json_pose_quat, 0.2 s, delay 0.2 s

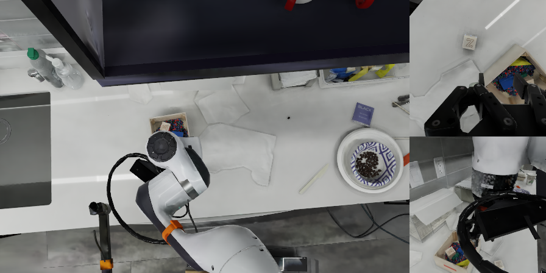R 480 321 141, 5 -1 -100, 57 82 2, 50. Camera 346 223 1296, 18 1 -98, 4 -100 0
{"arm": {"position": [0.480, 0.321, 0.141], "rotation": [0.024, 0.300, 0.954, 0.004], "gripper": 0.050}}

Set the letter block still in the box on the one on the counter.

{"arm": {"position": [0.585, 0.365, 0.105], "rotation": [0.000, 0.139, 0.990, -0.001]}}
